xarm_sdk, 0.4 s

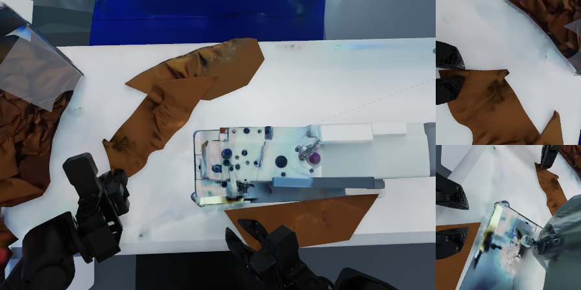R 221 -44 43, 42 48 -77, 50 -83 -25, 27. L 346 249 16, 46 15 -88, 31 -95 0, 9. Camera 321 20 862, 11 -3 -99, 0 -100 3
right.set_servo_cartesian([221.2, -44.0, 43.1, -162.1, -36.1, 20.5])
right.set_gripper_position(248)
left.set_servo_cartesian([346.3, 248.9, 16.4, 179.8, -28.8, 18.0])
left.set_gripper_position(81)

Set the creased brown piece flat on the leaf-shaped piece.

right.set_servo_cartesian([221.2, -43.8, 43.0, -162.1, -36.1, 20.5])
right.set_gripper_position(255)
left.set_servo_cartesian([360.0, 262.9, 20.7, 180.5, -28.4, 14.5])
left.set_gripper_position(0)
